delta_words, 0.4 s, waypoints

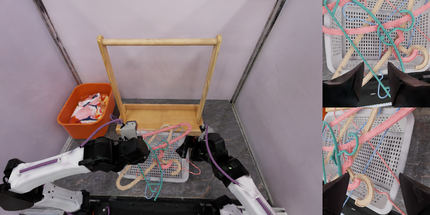R 106 657 334, -44 56 70, 86 50 14, 85. L -107 597 292, 17 70 69, 98 -19 -5, 39. Camera 849, -1 73 68, 100 2 0

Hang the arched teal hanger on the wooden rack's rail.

L right 77 down 31 near 46 tipaway 4 ccw 11 tipleft 4 close 1
